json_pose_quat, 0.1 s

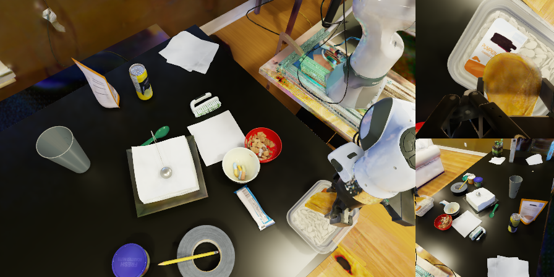R 380 189 119, 1 1 -100, 85 53 1, 66. Camera 733 93 825, -31 -33 -89, -74 67 0
{"arm": {"position": [0.380, 0.189, 0.119], "rotation": [0.002, 0.484, 0.875, 0.005], "gripper": 0.066}}

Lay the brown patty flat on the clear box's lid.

{"arm": {"position": [0.387, 0.203, 0.106], "rotation": [0.000, 0.500, 0.866, 0.002], "gripper": 0.025}}
